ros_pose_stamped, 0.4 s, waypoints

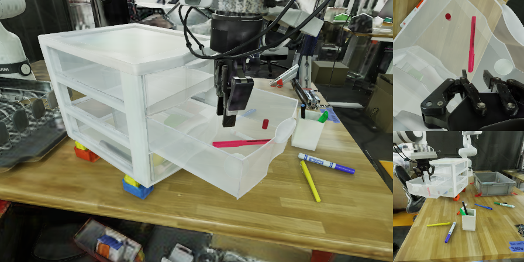R 495 294 211, -1 0 -100, -95 30 1, 34. Camera 182 519 415, 75 -39 -54, -45 -89 3
pose: {position: {x: 0.4945, y: 0.2935, z: 0.2108}, orientation: {x: 0.590, y: -0.807, z: -0.002, w: 0.003}}
gripper: {position: 0.0344}

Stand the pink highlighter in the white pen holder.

pose: {position: {x: 0.4913, y: 0.2913, z: 0.1518}, orientation: {x: 0.591, y: -0.807, z: -0.001, w: 0.003}}
gripper: {position: 0.0339}
